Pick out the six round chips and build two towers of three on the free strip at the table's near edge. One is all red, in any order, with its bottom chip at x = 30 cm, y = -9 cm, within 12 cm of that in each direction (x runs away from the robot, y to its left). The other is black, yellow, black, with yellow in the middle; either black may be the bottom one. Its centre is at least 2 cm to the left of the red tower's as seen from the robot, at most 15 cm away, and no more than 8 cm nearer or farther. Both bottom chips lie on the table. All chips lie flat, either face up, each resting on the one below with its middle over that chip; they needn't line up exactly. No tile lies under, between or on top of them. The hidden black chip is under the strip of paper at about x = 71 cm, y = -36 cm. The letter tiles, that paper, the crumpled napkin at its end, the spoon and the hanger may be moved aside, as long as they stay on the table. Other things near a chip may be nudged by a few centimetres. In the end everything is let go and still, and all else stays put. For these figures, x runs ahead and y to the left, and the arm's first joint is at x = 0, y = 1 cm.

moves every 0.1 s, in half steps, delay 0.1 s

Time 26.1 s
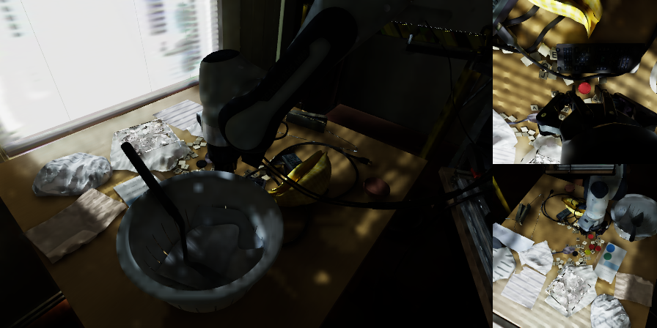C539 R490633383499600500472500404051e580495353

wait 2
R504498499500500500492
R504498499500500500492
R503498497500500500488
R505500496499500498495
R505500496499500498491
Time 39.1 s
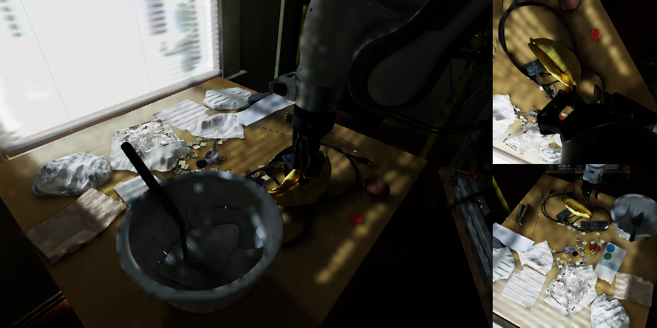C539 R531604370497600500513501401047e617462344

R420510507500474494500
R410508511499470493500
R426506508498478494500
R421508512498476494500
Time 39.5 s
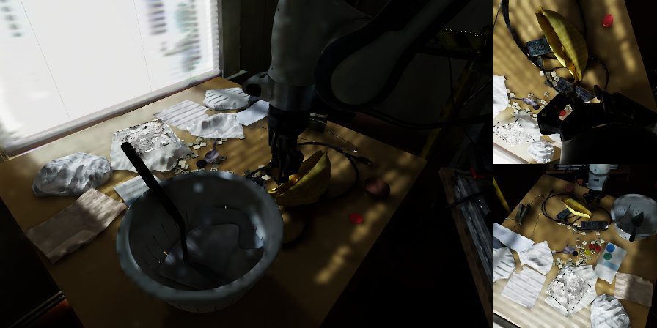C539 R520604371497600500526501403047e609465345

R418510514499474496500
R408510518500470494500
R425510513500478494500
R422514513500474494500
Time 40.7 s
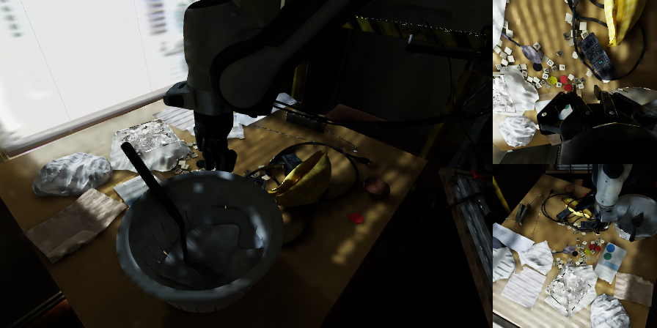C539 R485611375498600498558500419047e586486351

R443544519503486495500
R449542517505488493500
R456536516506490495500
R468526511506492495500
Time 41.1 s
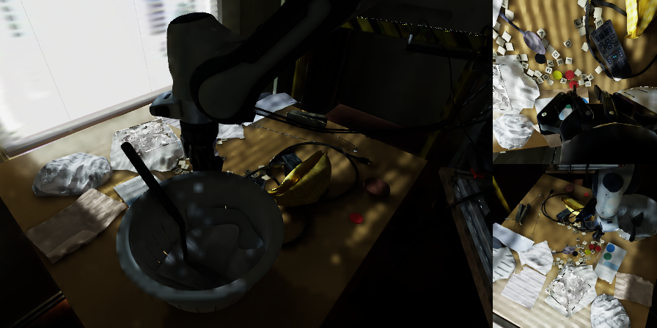C539 R477617376498600497563499422047e580494353

R474520509505492496500
R479516510505494496500
R482514510505494496500
R482514510505494493500
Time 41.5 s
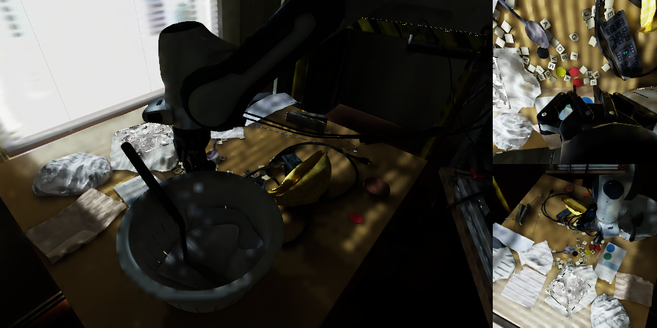C539 R473620377498600498564500424047e578499354

R484516509505494493500
R484516509506494495500
R485514507505494496500
R491510508505496496500
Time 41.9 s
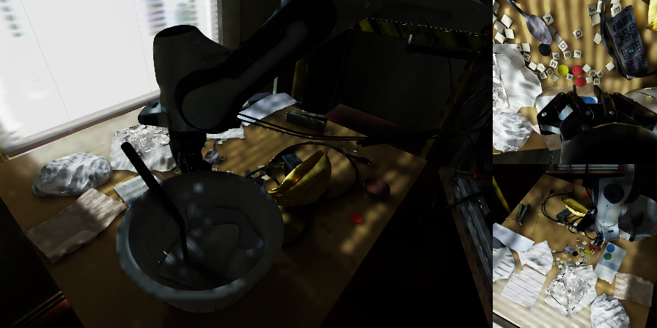C539 R471622377498600498566499425047e576502354

R495506507505496496500
R500502506506496495500
R501502504505496493500
R501502504505498493500
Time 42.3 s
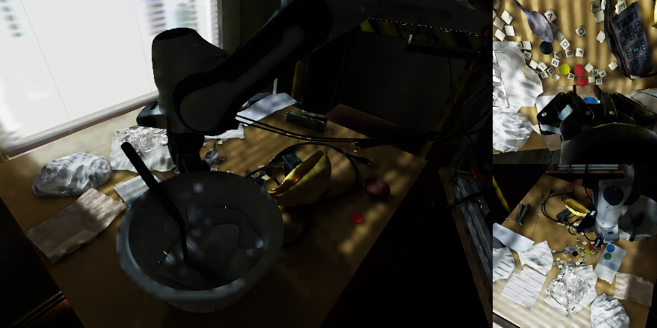C539 R470623378498600498566500425047e575504354

hold
hold
hold
hold
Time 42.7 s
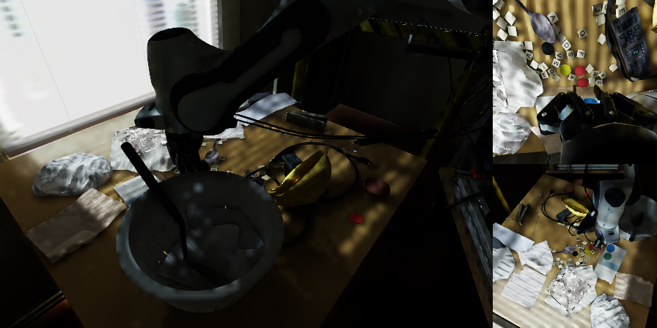C539 R470623378500600499568499426047e575505354

hold
hold
R500498497
R500498497
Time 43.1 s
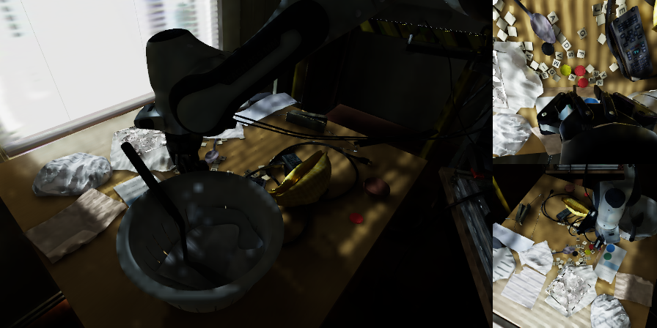C539 R470623379500600499567499426047e575506354

hold
hold
hold
R504498502
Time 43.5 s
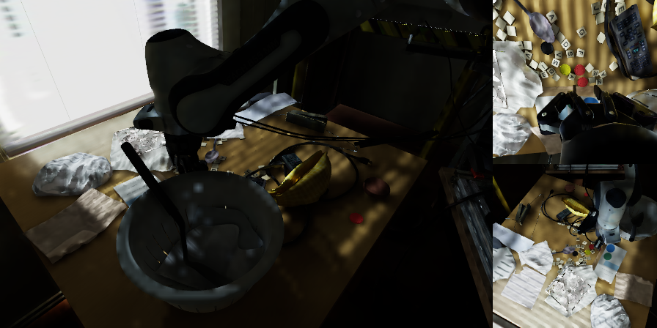C539 R470623378500600499567499426047e575506354

R503498503
R503498503
R504498502
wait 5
R506512500
R508524504
R508524504
R504530505
R498532504
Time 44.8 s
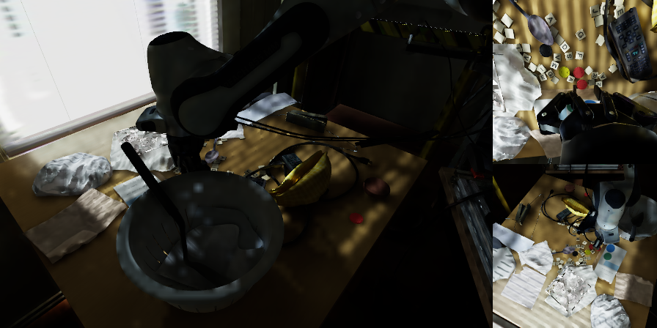C539 R472624379502600500567499425047e575506354

R494530502
R493530504
R490530503500498506500
R490528503500498506500
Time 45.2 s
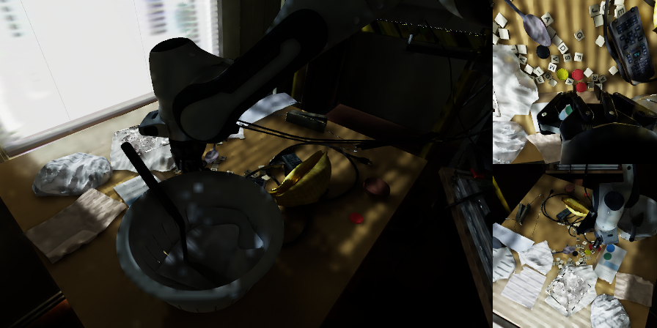C539 R473627379503600500567498425047e574507354

R490528503500498506500
R490526503
R488524505
R488524505
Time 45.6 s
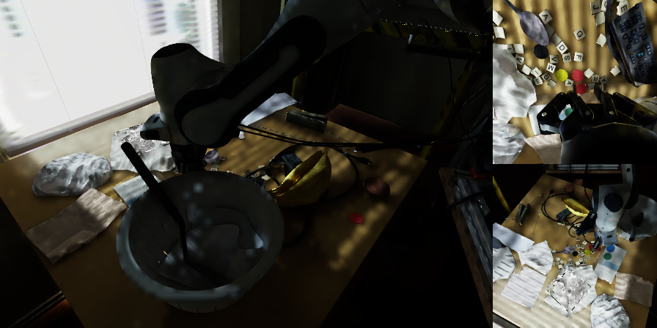C539 R473629378502600500567498425047e574508354

R487520503
R485516504
R485514504
R485512504
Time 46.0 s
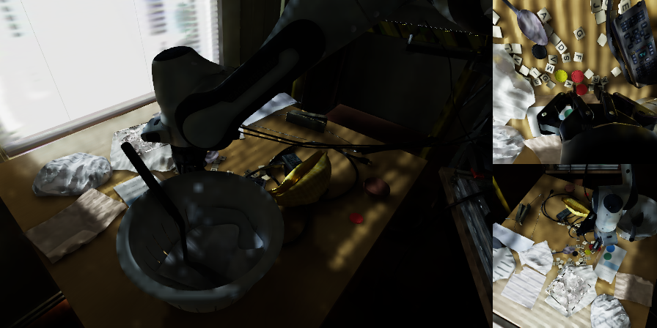C539 R473630378503600499567498425047e574508354

R485512504
R488512505
R493510504
R493504504
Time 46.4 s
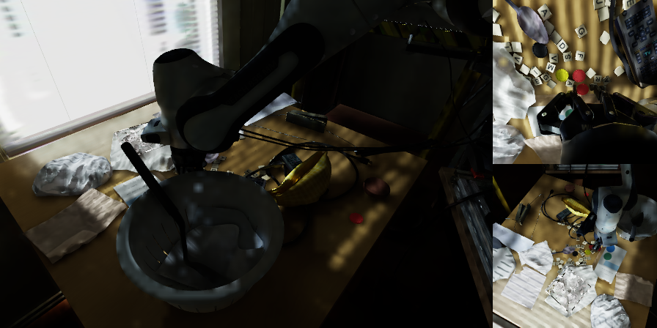C539 R472631379501600500567499425047e573509354

R495504504
R497504503
hold
R500504497
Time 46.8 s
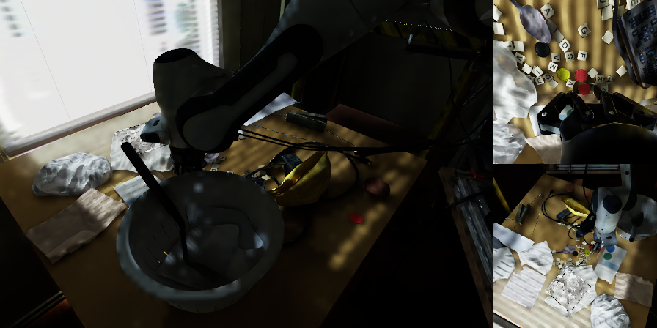C539 R471632379500600500567500426047e573510355

R502504496
R502504496
R502504496
R502504496
R502502496500500500495
R502502496500500500495
R502502496500500500491
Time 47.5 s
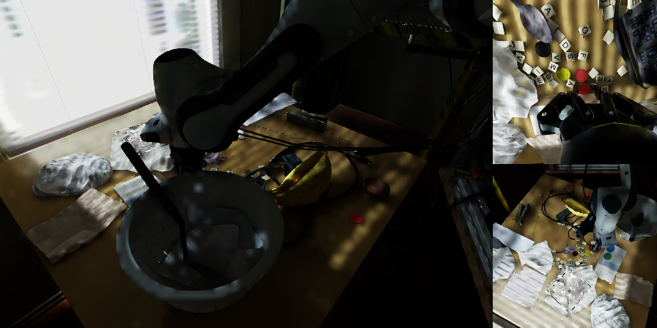C539 R471631379500600500567500426045e573510355

R505504496500500500495
R505502496500500500491
R506504498500500500495
R506504498499500498490
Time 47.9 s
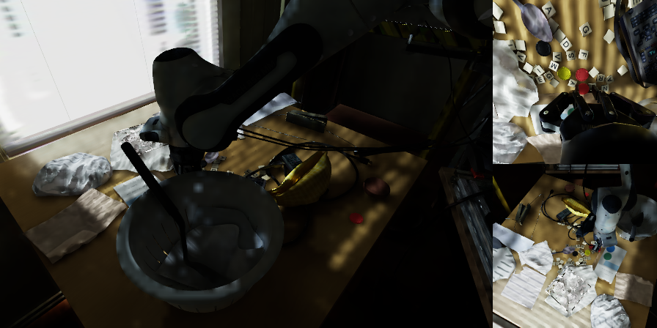C539 R470631379499600500567500426035e573510355

R507504496500500497495
R507504496500500497467
R509504495500500497471
R509504495500500497471
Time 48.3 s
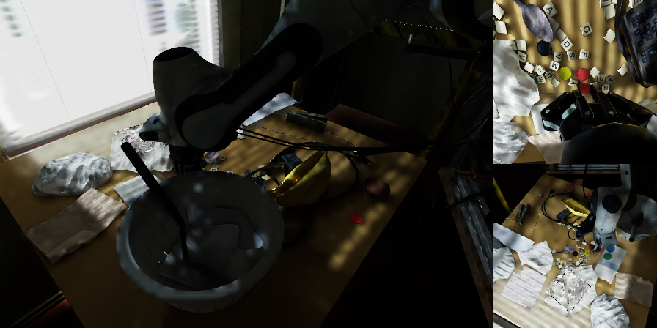C539 R470631380499600500567500426029e573510355

R509504495500500497471
R509504495
R509504495
R509504495
R509504495
R509504495
R509504495
R509504495
R509504495
R509504495
R509504495
R509504495
R509504495
R509504495
R513488494
R518470493500502497490
R526430491500504497490
R536392490500506497490
R565360484500510497490
R565376484500510497490
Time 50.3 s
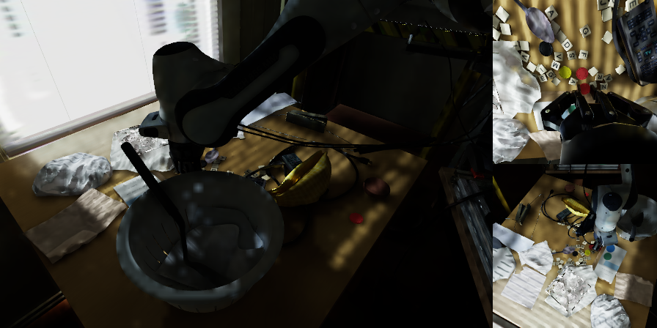C539 R470627379498600500567501426029e575506355

R594372481499512496490
R611400477498520494490
R628420476498526494490
R634436473499532496490
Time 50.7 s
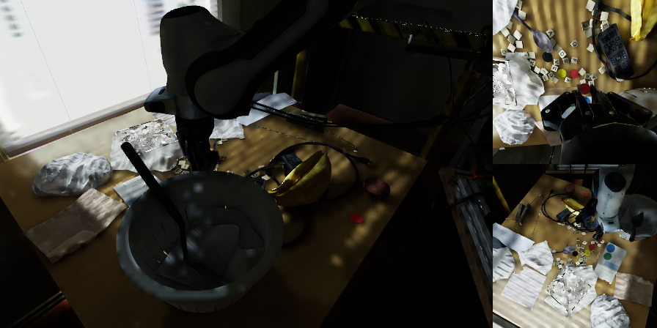C539 R478613378499600500565501424029e581493353

R610450478499528498490
R610458478500528500490
R613464479498528501490
R620468478500530503490
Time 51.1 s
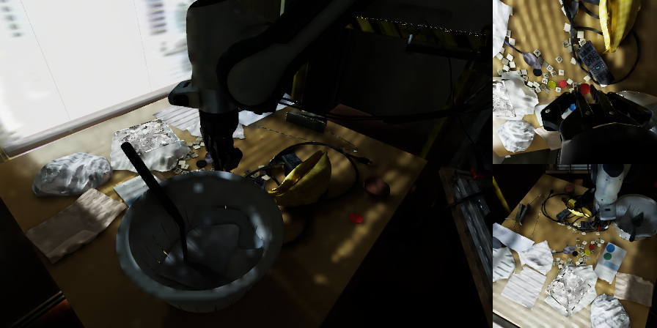C539 R491609376501600500556499417029e589482351

R603468479500526503490
R605466479500526503490
R607466478500528503490
R616468476500530503490
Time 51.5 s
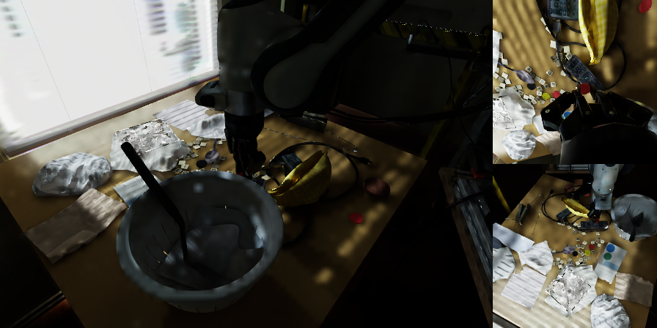C539 R504609374501600500549499413029e596475350

R598468477500526503490
R600468476500526503490
R602468475500526503490
R612470474500528503490
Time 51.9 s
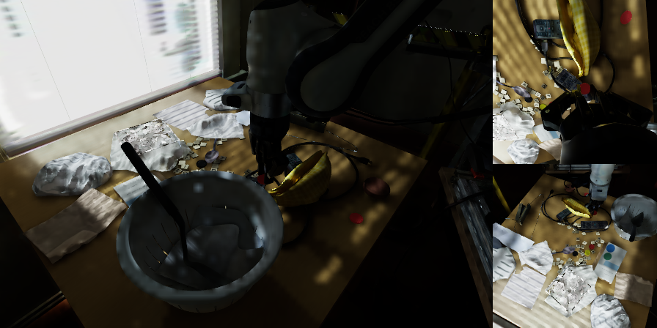C539 R516609372501600500541500409029e603469348

R596472477500526503490
R598474477500528503490
R600478476500530503490
R610482475500532503490
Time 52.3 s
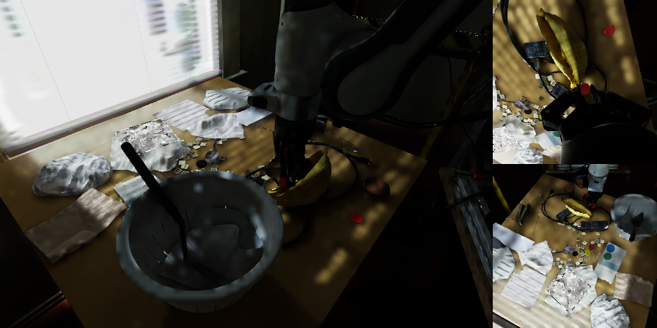C539 R528609370501600500532500405029e610465346

R591482478500526503490
R594488478501524504490
R594494478500522506490
R604502478501522504490
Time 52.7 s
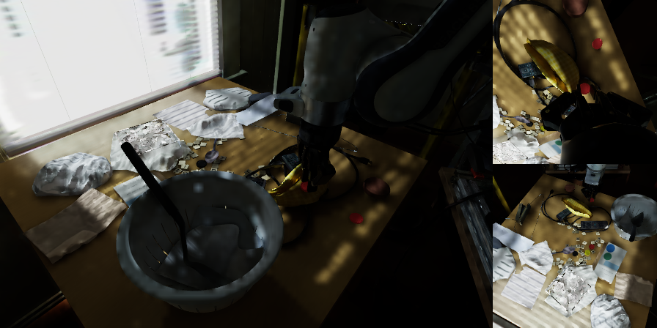C539 R540610368501600500523500403029e616462345

R588498481500518503490
R583504480500516503490
R572508484501516504490
R568512485501516504490
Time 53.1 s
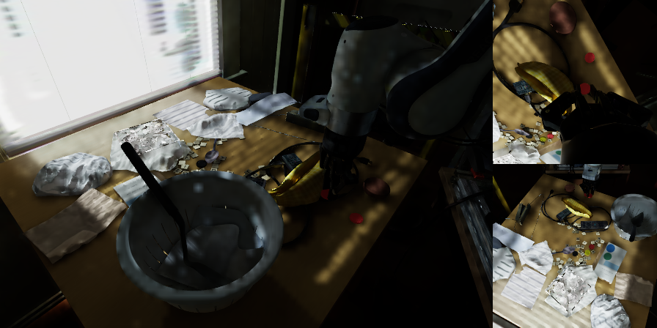C539 R551614365501600499517499402029e620460344

R562514487501516504490
R555508491500514503490
R539500493501512502490
R532498494501512502490
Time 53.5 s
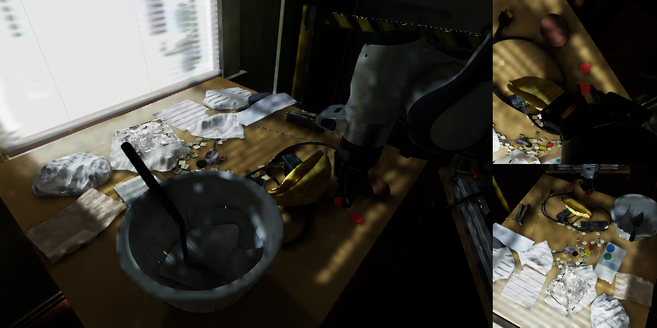C539 R559618364501600499514499401029e621460344

R527496495501510502490
R526498497500510503490
R527500498500510503490
R527500498500510503490
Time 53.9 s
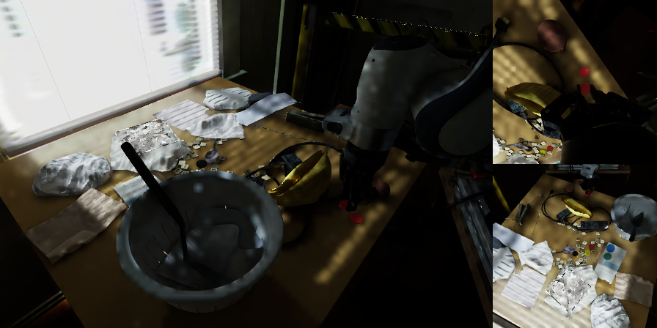C539 R561620363501600499513499401029e621460344

R527502498501512502490
R524502498501512502490
R518500500501510502490
R513496500501508502490
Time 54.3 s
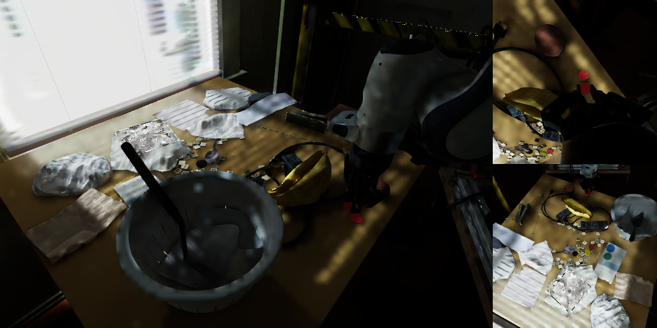C539 R564621362500600500511500401029e621460344

R511494501501508502490
R508492501501508502490
R510492499501508502490
R509492498501506502490
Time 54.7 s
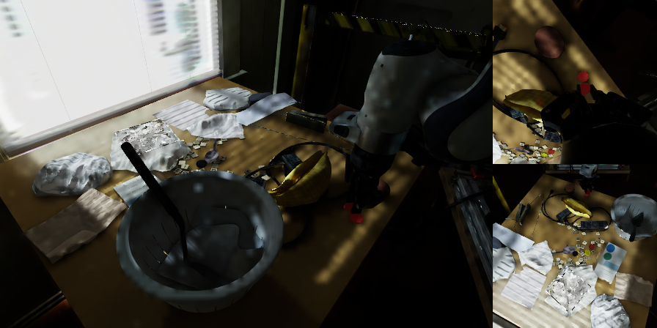C539 R564621363500600500510500400029e621460345

R506492498
R503490497
R500490497
R500492497
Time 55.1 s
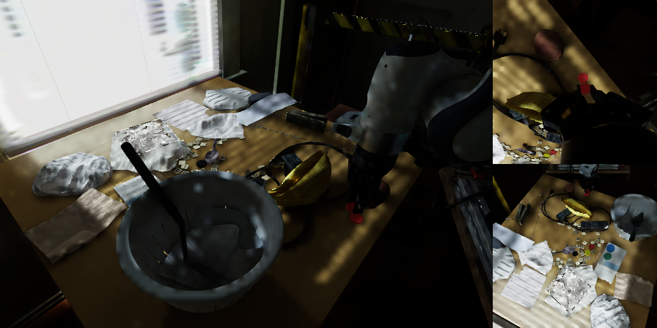C539 R565621363500600500508500400029e621460344

R502496499
hold
hold
hold
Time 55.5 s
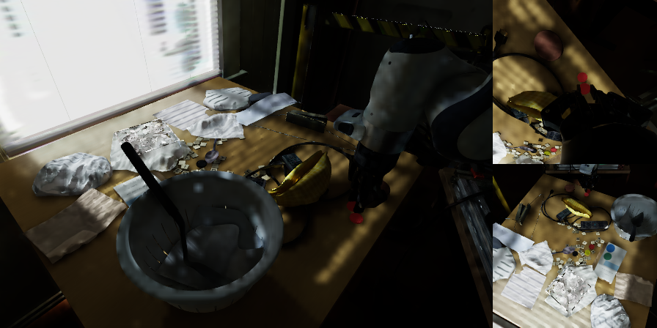C539 R565620362499600500507501400029e623459344

hold
R510512502
R518522503
R524532503
R522538505
R518538506
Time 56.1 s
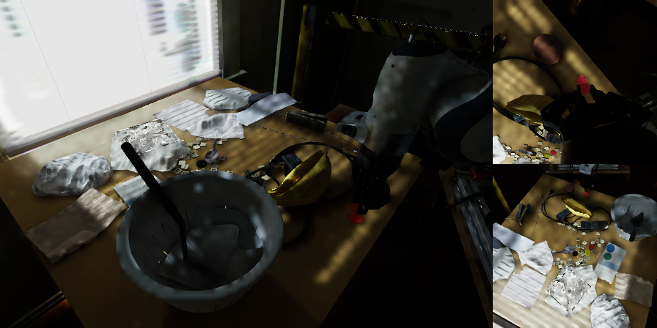C539 R568621362500600500507500400029e622460344

R512532508
R506530510
R502530512
R501526510
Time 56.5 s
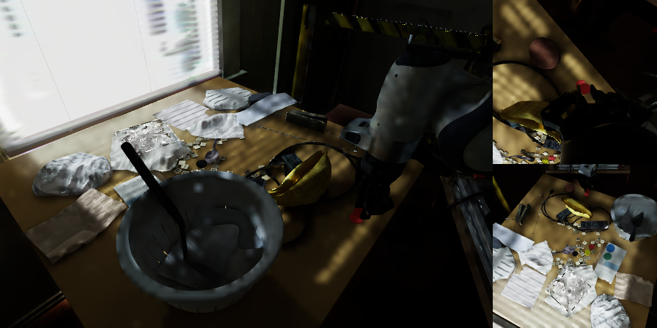C539 R570625361500600500507500400029e619461345

R501528510
R498530510
R496528508
R496524508
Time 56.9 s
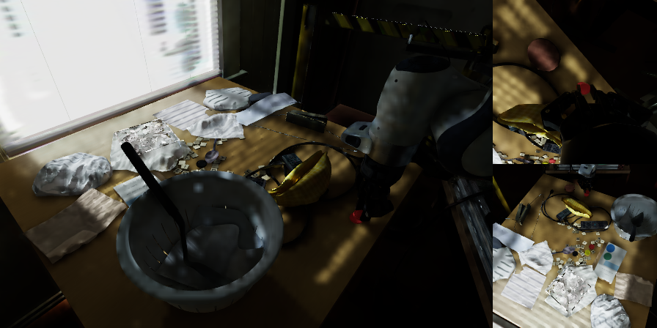C539 R571627362500600501507501400029e616462346

R494520508
R491516508
R491512508
R489512509
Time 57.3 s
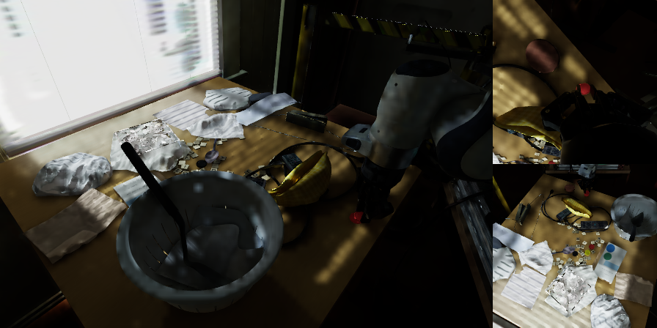C539 R571628362500600501507501400029e615463346

R492512509
R495510507
R497506503
hold
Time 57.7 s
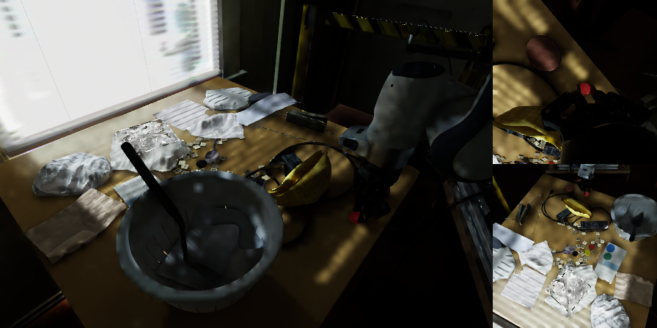C539 R570629363500600500508500400029e613464347

hold
R502500499500500500519
R502500499500500500519
R502500499500500500519
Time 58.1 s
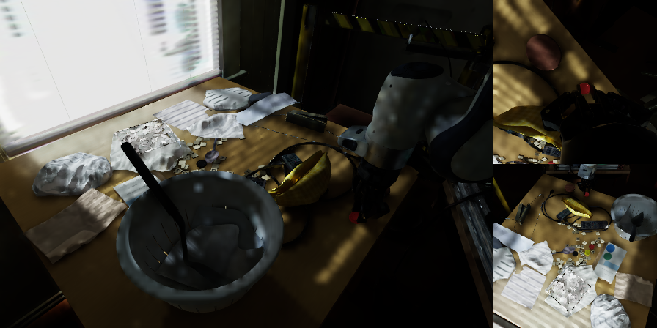C539 R570629363500600500508500400032e612464347

R502500499500500500512
hold
hold
hold
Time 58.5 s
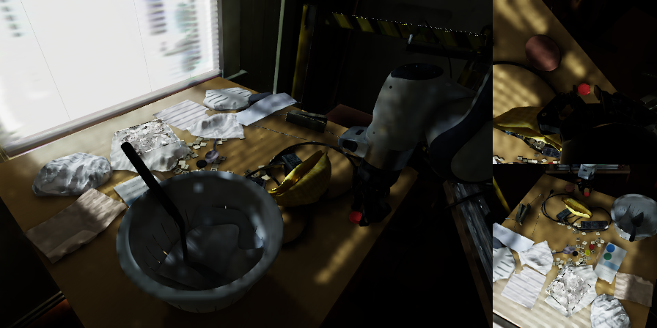C539 R570630363500600500508500400048e613464347

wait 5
R499482498
R497466500
R488430502500504500500
R484400503499506498500
R461376509499510498500
R439364512500512500500
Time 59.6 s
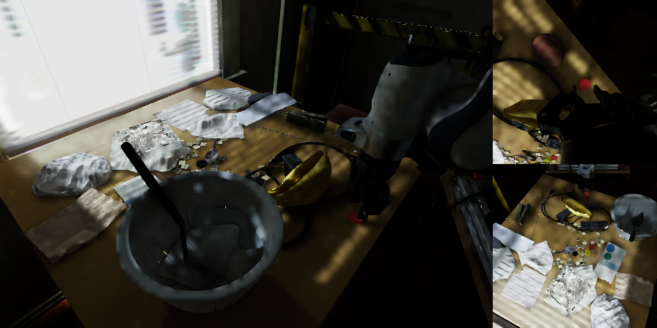C539 R567623364499600500507500400047e619461345

R426390515500520500500
R420422517500526497500
R420454517499530496500
R416480518500530494500
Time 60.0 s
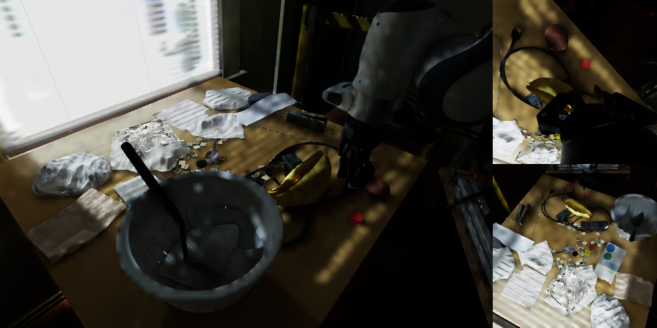C539 R556607367497600500499500400047e631457342

R410494521499530493500
R406506522499530493500
R429512515498524491500
R426516515498524491500
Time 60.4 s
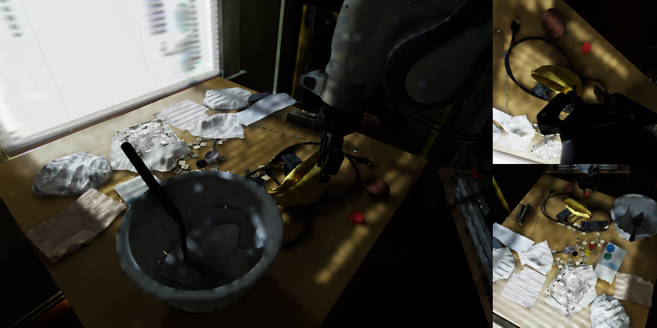C539 R543603371496600500486500401047e626458343

R423516515499524493500
R410512518499526493500
R431512511499522493500
R428512514499522493500
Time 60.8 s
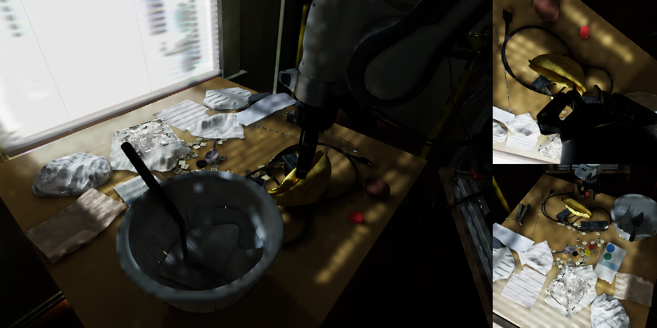C539 R532604374496600500476499403047e618461345

R422512516499524493500
R410510521499526493500
R429510515499522493500
R426514515499522493500
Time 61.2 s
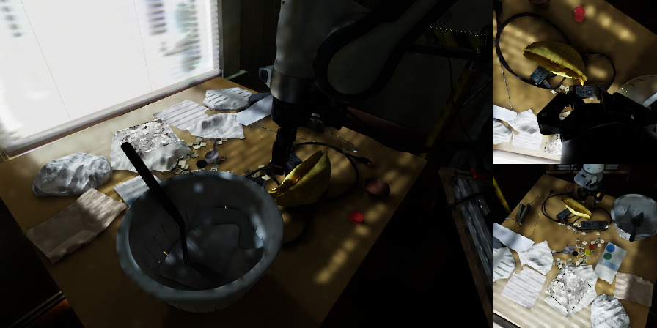C539 R522604376496600500467499405047e610465346

R422516516499524493500
R410516521499528493500
R429514515501522492500
R426520518501524492500
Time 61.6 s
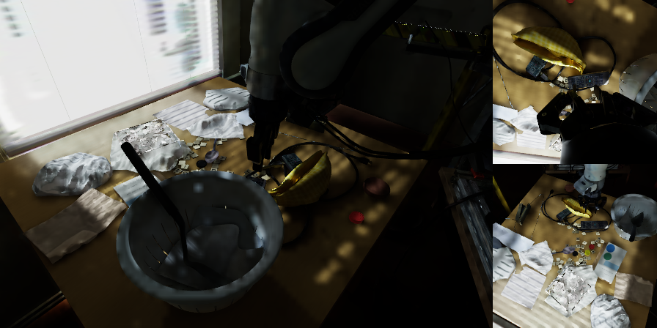C539 R511604379496600499458498409047e603469347

R422524519501526492500
R411528525499530493500
R431524521502524493500
R430534522502520493500
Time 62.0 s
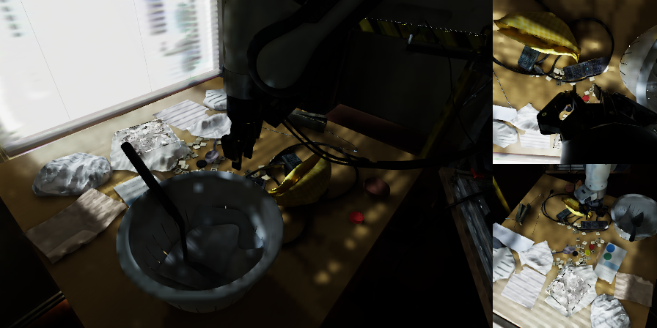C539 R500605381497600499449497414047e596475349

R428542524502518493500
R417548525502518493500
R434540521502514493500
R439548520502514493500
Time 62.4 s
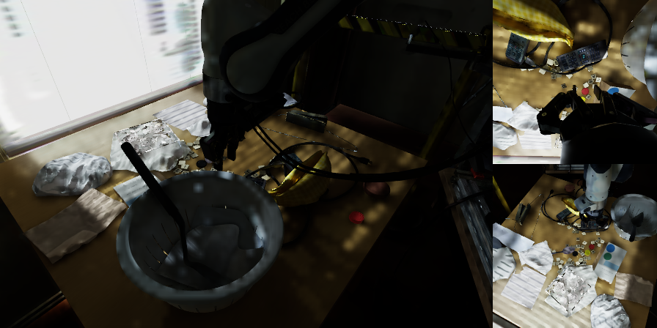C539 R490609384496600499444497417047e588483350

R446550519502514493500
R450550518502514493500
R456546519502514493500
R463542518502512493500
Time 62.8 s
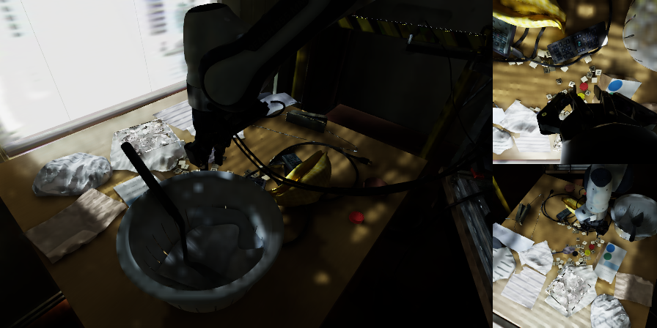C539 R482615386497600499440497420047e582491351

R473530515502510493500
R479526512502510493500
R483522511502508493500
R485520513502508493500
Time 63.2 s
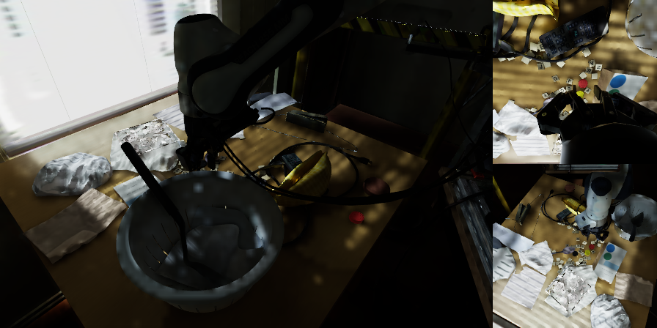C539 R477619387497600499438497421047e578497352

R486520512502508493500
R486522512502510493500
R486522512502510493500
R491520511502508493500
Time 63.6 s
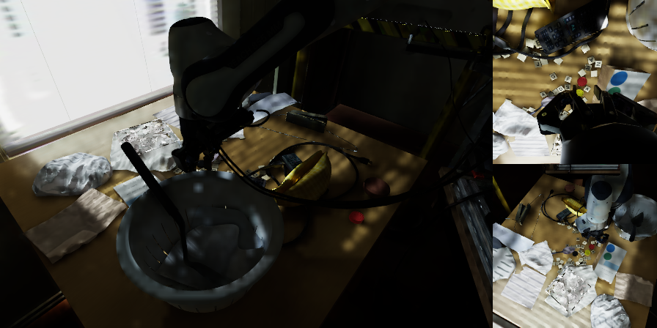C539 R475620387497600499437498422047e577500352

R495516509502508493500
R499512508500506494500
R504508507500506494500
R505508506500506494500
